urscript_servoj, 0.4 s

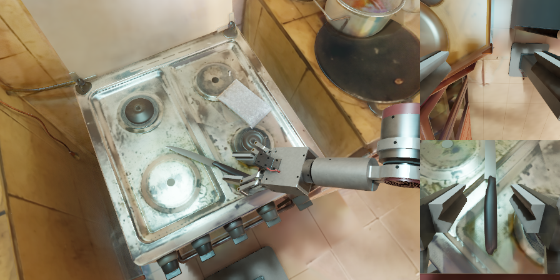R joints 136 -85 -120 -94 24 86 13, 414 -34 51, 50 45 -74, 67 -74 0, 49. L joints 36 47 -64 -113 -79 129 -69, 317 465 129, -1 -1 -100, 3 -100 1, 83. Camera 272 96 680, 34 -16 -93, -43 -90 0
servoj([2.3745, -1.4841, -2.0866, -1.6422, 0.4261, 1.4988, 0.2268]) # right
rq_move(103) # right
servoj([0.6359, 0.8267, -1.1242, -1.9804, -1.3764, 2.2485, -1.2128]) # left
rq_move(0) # left

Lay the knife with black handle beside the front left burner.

servoj([2.2904, -1.4341, -2.1207, -1.6585, 0.4214, 1.3716, 0.2253]) # right
rq_move(124) # right
